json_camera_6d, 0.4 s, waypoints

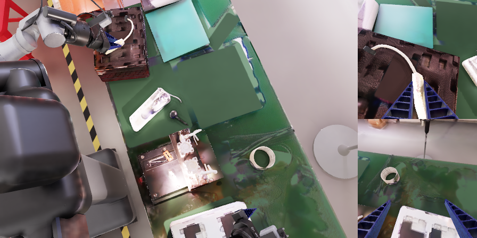R 256 319 807, 66 -21 73, 51 83 -23, 101. L -243 -306 1088, 66 -4 75, 41 86 -31, 20. Camera 1122, 0 -27 -96
{"right": {"position": [0.256, 0.319, 0.807], "rotation": [0.554, -0.520, -0.650, 0.513, 0.828, -0.225], "gripper": 0.101}, "left": {"position": [-0.243, -0.306, 1.088], "rotation": [0.628, -0.513, -0.586, 0.410, 0.857, -0.311], "gripper": 0.020}}

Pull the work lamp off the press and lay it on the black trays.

{"right": {"position": [0.256, 0.319, 0.806], "rotation": [0.554, -0.520, -0.650, 0.514, 0.828, -0.225], "gripper": 0.102}, "left": {"position": [-0.245, -0.305, 1.098], "rotation": [0.629, -0.513, -0.584, 0.410, 0.857, -0.311], "gripper": 0.000}}
